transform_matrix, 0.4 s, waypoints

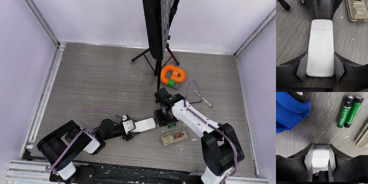R 277 -89 19, -2 1 -100, -93 -36 2, 35. L 241 18 18, 36 -89 -29, -93 -38 0, 55. Camera 61 6 892, 40 2 -92, 7 -100 1
right matrix: 0.355 -0.935 -0.023 0.277 -0.935 -0.355 0.009 -0.089 -0.016 0.019 -1.000 0.019; gripper: 0.035
left matrix: 0.110 -0.927 0.359 0.241 -0.269 -0.376 -0.887 0.018 0.957 0.001 -0.290 0.018; gripper: 0.055

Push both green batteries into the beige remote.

right matrix: 0.368 -0.930 -0.005 0.279 -0.930 -0.368 -0.004 -0.154 0.002 0.006 -1.000 0.052; gripper: 0.036
left gripper: 0.022
